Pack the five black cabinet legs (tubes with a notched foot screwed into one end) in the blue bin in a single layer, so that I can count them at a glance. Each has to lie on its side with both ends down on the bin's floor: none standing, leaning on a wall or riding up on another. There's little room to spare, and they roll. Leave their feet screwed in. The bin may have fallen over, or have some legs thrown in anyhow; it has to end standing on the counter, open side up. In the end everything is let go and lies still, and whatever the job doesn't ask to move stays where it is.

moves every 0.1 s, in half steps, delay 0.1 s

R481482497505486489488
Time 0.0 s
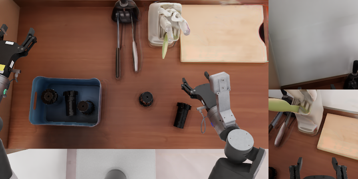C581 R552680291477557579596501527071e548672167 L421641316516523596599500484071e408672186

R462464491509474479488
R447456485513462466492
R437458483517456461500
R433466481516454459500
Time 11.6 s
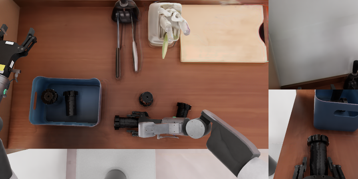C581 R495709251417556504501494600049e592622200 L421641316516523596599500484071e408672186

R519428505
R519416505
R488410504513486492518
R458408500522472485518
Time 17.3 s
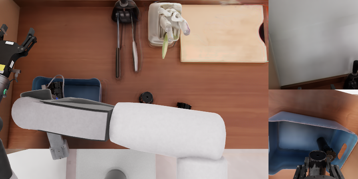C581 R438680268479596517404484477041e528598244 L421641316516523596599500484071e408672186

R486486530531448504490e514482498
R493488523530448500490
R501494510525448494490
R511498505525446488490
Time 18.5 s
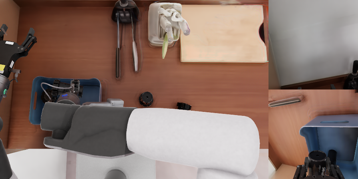C581 R454679278484592536483534407041e535586241 L421641316516523596599500484071e408672186

R539492519512490482490
R513496506503498493490
hold
hold
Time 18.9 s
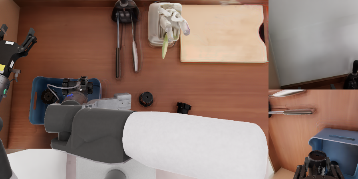C581 R461678280491591540492540409041e533578239 L421641316516523596599500484071e408672186

R503498506
R503498504
hold
hold
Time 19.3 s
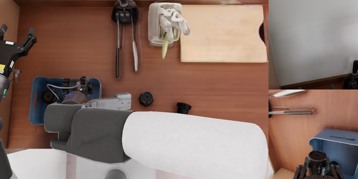C581 R461678281492591540493540409041e532578239 L421641316516523596599500484071e408672186

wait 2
R498524498502504500490
R497548496502506500490
R496570488500506500490
R497576492e473540512
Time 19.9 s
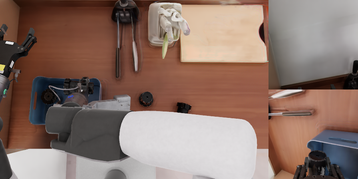C581 R461683281493590543490542410041e531582241 L421641316516523596599500484071e408672186

R497574492e475538510
R502568498
R500566498
R499566496
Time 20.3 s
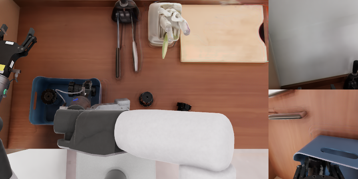C581 R460697281493590543489542410041e527590243 L421641316516523596599500484071e408672186

R500552498
R500540500e503546504
R498528500e507540503
R499524496
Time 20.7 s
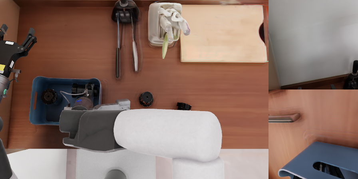C581 R460707281494590543489542410041e525597244 L421641316516523596599500484071e408672186

R500512500500502500514
R498504500500502500509
R498502498498500500507
hold
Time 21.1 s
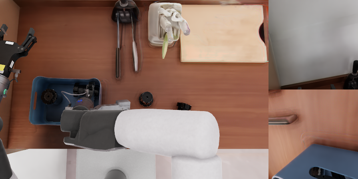C581 R460708281494590542489542410049e525600244 L421641316516523596599500484071e408672186

hold
hold
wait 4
R500484500
R500468500
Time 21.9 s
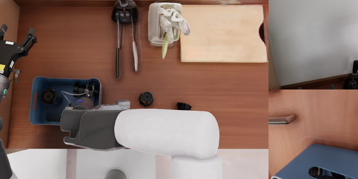C581 R460708281494590542489542410049e526598244 L421641316516523596599500484071e408672186

R499448496
R501438492
R499416492
R501402492
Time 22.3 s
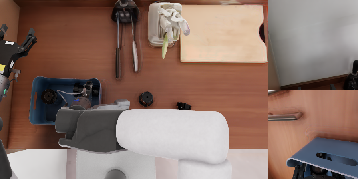C581 R460698280494591542489541409049e528593243 L421641316516523596599500484071e408672186

R477406493504510514518
R458416492504520526518
R441444486503528536512e510488497
R432464490504532544500e502508502
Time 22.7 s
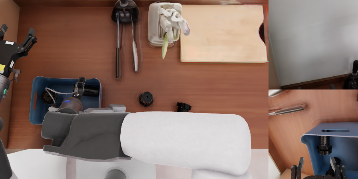C581 R454680278487589544473540412065e532587242 L421641316516523596599500484071e408672186

R432482488504532544500
R433494483502534544500
R435504483500534544500
R434512479500534544500
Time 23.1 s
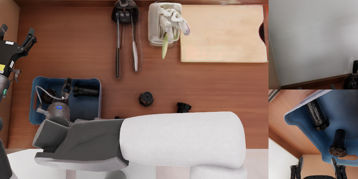C581 R440675278471579554440529426066e532592243 L421641316516523596599500484071e408672186

R441522480500534542500e483588507
R443528480498530541500e478594501
R455538482497526535500
R466538489498522527500
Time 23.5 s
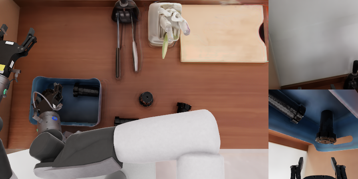C581 R428677277463567564418508444066e529607244 L421641316516523596599500484071e408672186

R482528488498510512500
R495516493
R502504498
R502504498
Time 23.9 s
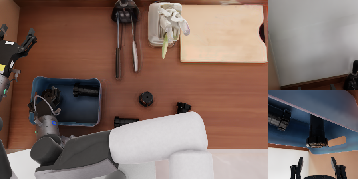C581 R425681276461564566414500450066e526613243 L421641316516523596599500484071e408672186

R500504498
R502504498
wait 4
R500522498
R500544498
R502562500
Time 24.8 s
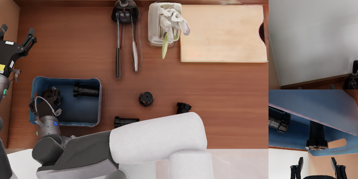C581 R425684275461564566414500449066e525615243 L421641316516523596599500484071e408672186

R500566500
R502562500
R502556498e498548486
R500548500e502548486
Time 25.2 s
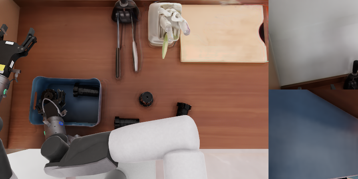C581 R425697276461564566414501449066e524622241 L421641316516523596599500484071e408672186

R502546498
R502536502
R500532500
R500518500500500500460
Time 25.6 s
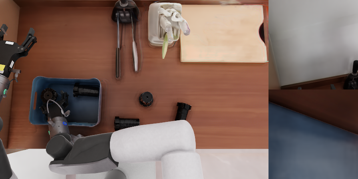C581 R425704275461564566414500449066e524628239 L421641316516523596599500484071e408672186

R500508500500500500460e503516493
R500500502500502500460e505512495
R502502502498502500460
R503502504500502500460
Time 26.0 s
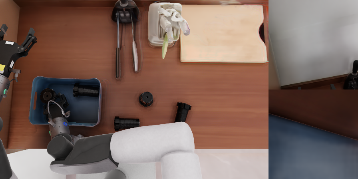C581 R424706275461564566414500449041e524630238 L421641316516523596599500484071e408672186

R503502504500502500460
hold
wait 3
R502476500
R502452500
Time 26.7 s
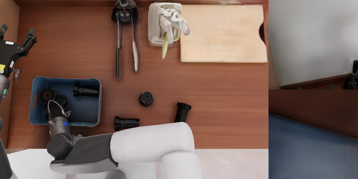C581 R425705275462565566413500450041e524630238 L421641316516523596599500484071e408672186

R498446500494508513490
R500456502488520526490
R506476501481530535490e536540483
R505490495476534542490e535554475
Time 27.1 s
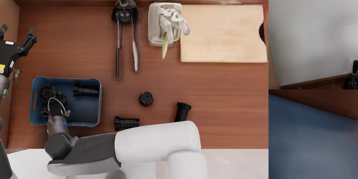C581 R426698276461565566409487460041e528630238 L421641316516523596599500484071e408672186

R503498495472536542490
R500496498471534540490
R497492505471532540490
R495494505469532541490
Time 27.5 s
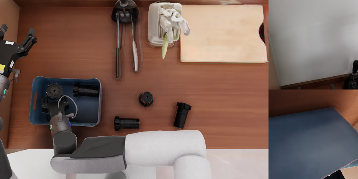C581 R427697276459566563411455489041e533640233 L421641316516523596599500484071e408672186

R495494509469534541490
R493496511467534539490
R494496513465534537490
R492494513467534537490
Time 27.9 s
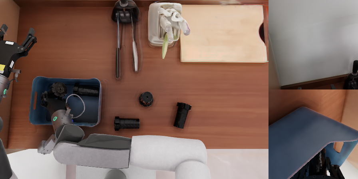C581 R426697277455568557429434523041e535648228 L421641316516523596599500484071e408672186

R492494511467534537490
R491494507465534535490
R493494509463534536490
R493492507463534536490
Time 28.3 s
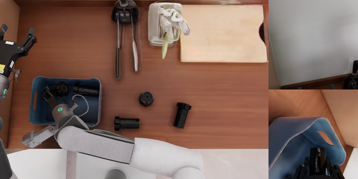C581 R424697279450570550456429556041e534655221 L421641316516523596599500484071e408672186

R495494507464534531490
R493492505464534529490
R495492505469528525490
R497492505477524521490
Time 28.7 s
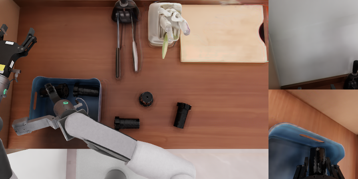C581 R423696279446572544487442580041e531661215 L421641316516523596599500484071e408672186

R499494504490514512490
R498494502
R499492504
R499492504
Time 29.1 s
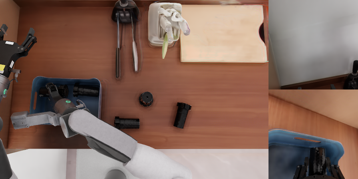C581 R423696279444572542497447585041e529663212 L421641316516523596599500484071e408672186

R499492504
R499492504
R499494504
R498494502
R500496502
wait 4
R501522506
R504546512502500498490
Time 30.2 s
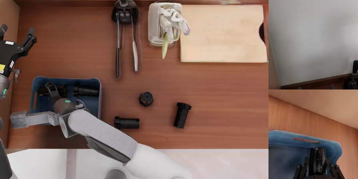C581 R423696280444571543498447584041e529663212 L421641316516523596599500484071e408672186

R507558509
R503548504500502498490
R500534500
R499528496e505496505
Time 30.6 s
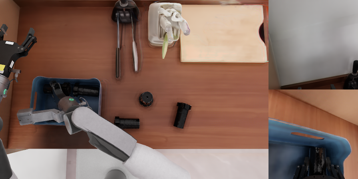C581 R424704283445571545498445584041e528664210 L421641316516523596599500484071e408672186

R499518496498498498514e505494509
R504510499499498496508
R502504500500500498506
R502504498
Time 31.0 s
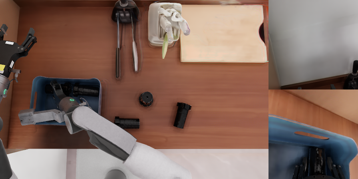C581 R424706283445571544497446584049e528663211 L421641316516523596599500484071e408672186

R502504498
R500504498
R500504498
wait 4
R500484500
R500468500
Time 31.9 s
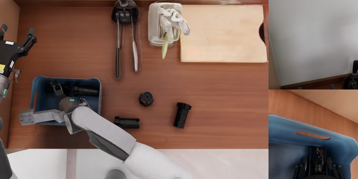C581 R424706282446572544497446584049e529663211 L421641316516523596599500484071e408672186

R509446495
R525440488
R551434489
R571432490
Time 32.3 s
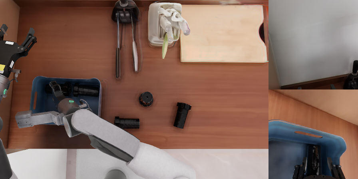C581 R427697280446572543497447585049e533662212 L421641316516523596599500484071e408672186

R588436493
R592438495
R597440502503504504518
R596438506503506508518
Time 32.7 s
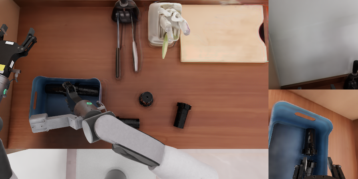C581 R444685278445572544497446584052e548660211 L421641316516523596599500484071e408672186

R598444510500510512511
R599446516500512516500
R601454516499518522500
R603462514498522527500
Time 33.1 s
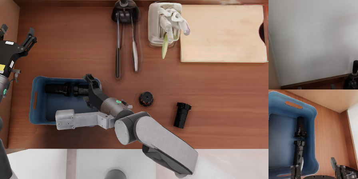C581 R463673280442566548509447584066e562658203 L421641316516523596599500484071e408672186

R606474507498524529500
R606482503498526531500
R602496493496526531500
R598504490495526533500
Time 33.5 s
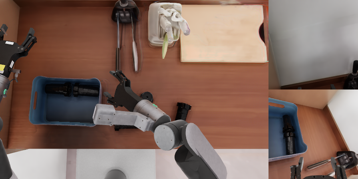C581 R483666282437552557534452581066e570660184 L421641316516523596599500484071e408672186

R594516482495526533500
R592524481495528533500
R587540471493530535500
R586550467494530539500
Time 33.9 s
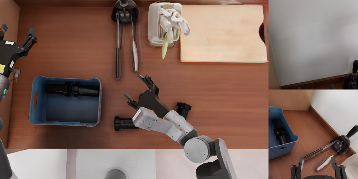C581 R501668280437537568559466573066e569661161 L421641316516523596599500484071e408672186

R579570458493530537500
R572582453493530535500
R547592447493526533500
R533598447492524529500
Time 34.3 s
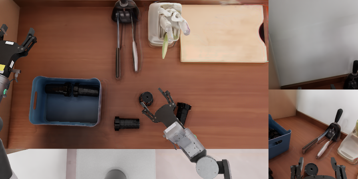C581 R515680272444523579579486560066e558660140 L421641316516523596599500484071e408672186

R514584454493518523500
R503570461494514517500
R499536478497506508500
R501514492
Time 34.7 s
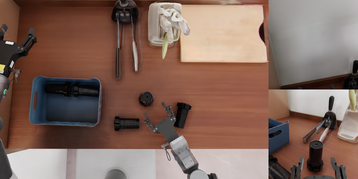C581 R518694264450518585586499551066e549659131 L421641316516523596599500484071e408672186

hold
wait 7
R490512518
R479522537
R470522547
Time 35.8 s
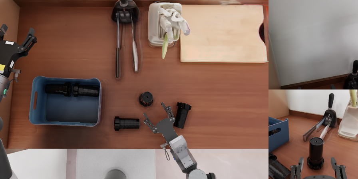C581 R517697266450518585586500551066e548661133 L421641316516523596599500484071e408672186

R469518549
R472514544
R475508540
R485504522500500502460
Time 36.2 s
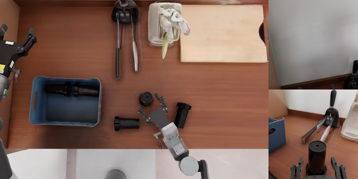C581 R512701274450518585586500551066e546666140 L421641316516523596599500484071e408672186

R491500507500500502460
R496500501500500500460
R496500501500500500460
R496500501500500500460
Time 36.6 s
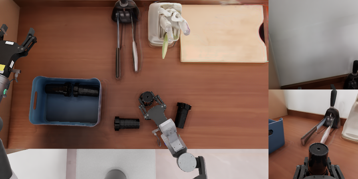C581 R511701276450517585586500551042e545667143 L421641316516523596599500484071e408672186

R496500501500500500460
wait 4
R500470500
R500442500
R481412497508492489490
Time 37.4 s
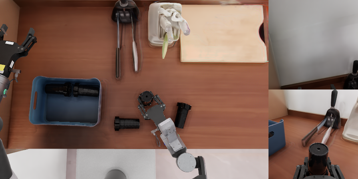C581 R510698276450518585586501551042e546667142 L421641316516523596599500484071e408672186

R463404493515482478490
R436408489522470469490
R419422487525462460490
R411434488526460456490
